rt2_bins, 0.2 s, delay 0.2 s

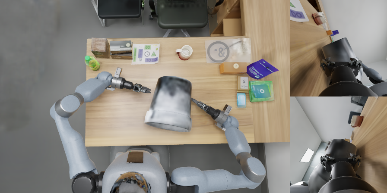R 406 -330 896, 51 85 10, 23 -2 -97, 103. L 449 -82 906, -26 -97 -3, -28 4 96, 103. Camera 284 -42 2089, 11 0 -99, 0 -100 0

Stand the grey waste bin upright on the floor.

0 128 126 129 128 128 128 1 129 131 128 128 127 129 0
